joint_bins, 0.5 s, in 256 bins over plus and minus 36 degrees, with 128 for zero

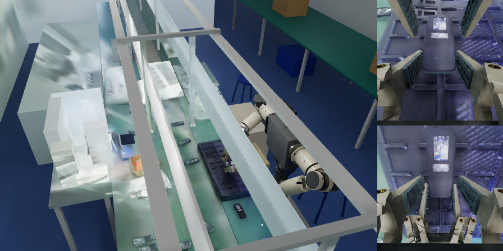R joints 163 -110 37 77 52 -123 -14, 349 -153 121, 1 1 -100, -100 -2 -1, 49. L joints -117 -122 147 -75 -22 72 25, 350 -126 86, 0 -71 -71, -100 -1 1, 45. Camera 1052 1438 1777, -19 -77 -60, -97 24 0

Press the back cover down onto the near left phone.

128 128 128 128 128 128 129 174 128 129 122 124 127 133 133 110
